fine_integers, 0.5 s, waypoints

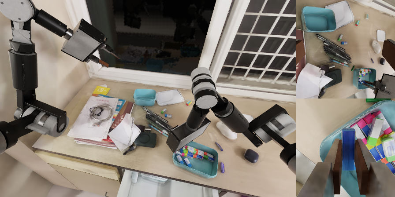R 411 -128 89, 7 6 -100, 54 -84 -2, 10. L 667 152 340, 26 -66 -70, -22 -75 63, 74. Base. Camera 134 2 629, 72 0 -69, 0 -100 0
41095,-12819,8909,-29739,-8696,-1283,1030,66707,15151,34028,23836,-1493,4167,7400,0,0,0

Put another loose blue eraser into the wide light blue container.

39491,-13812,8309,-29544,-9904,-1010,0,66784,15123,34091,23848,-1486,4173,7400,-37,-17,-3
